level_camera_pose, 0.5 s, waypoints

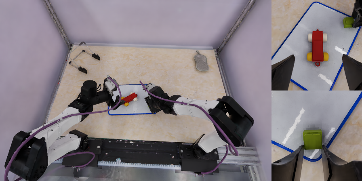R 102 833 350, -28 84 47, 85 -1 53, 31. L -92 727 376, 79 38 49, 53 -1 -85, 87. Camera 861, 0 87 49, 100 0 0
R526708338472584547585499553031 L477682344579538549553499415087

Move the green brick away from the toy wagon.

R524704340471582548585500553000 L477682344579538549553499415088
